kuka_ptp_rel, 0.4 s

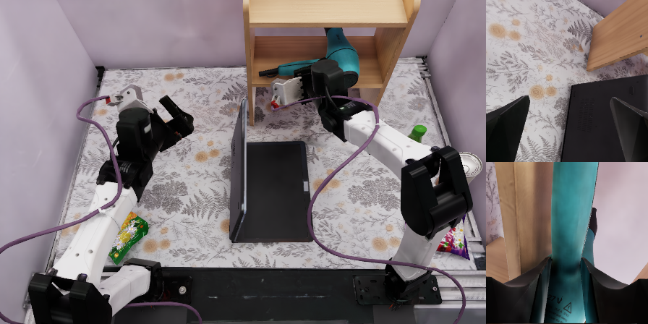R joints 26 103 78 3 15 -89, 518 -141 243, 92 15 -35, 33 16 93, 32. L joints -10 62 51 -13 -4 -36, 353 236 233, 91 -9 -41, 14 -85 51, 90. Camera -171 24 959, 49 5 -87, 1 -100 -5

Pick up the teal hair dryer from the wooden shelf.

R: PTP_REL {A1 -0.05, A2 0.06, A3 0.25, A4 -0.16, A5 -0.05, A6 -0.05}
R: GRIP(44.9)
